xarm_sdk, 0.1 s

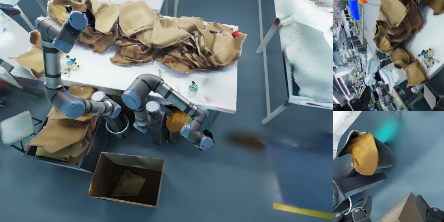R -203 -585 909, 32 16 -94, -62 -71 -33, 75. L 162 248 1495, 57 64 -52, -49 -24 -84, 88. Camera -621 -458 2162, 44 8 -89, 20 -98 1
right.set_servo_cartesian([-203.2, -585.0, 909.1, -160.6, -7.4, -43.5])
right.set_gripper_position(724)
left.set_servo_cartesian([162.2, 248.2, 1495.0, -121.9, 10.1, -48.1])
left.set_gripper_position(850)

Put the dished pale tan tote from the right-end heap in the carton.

right.set_servo_cartesian([-100.8, -632.6, 941.0, -156.6, -7.4, -49.6])
right.set_gripper_position(725)
left.set_servo_cartesian([162.3, 248.1, 1494.9, -121.9, 10.1, -48.1])
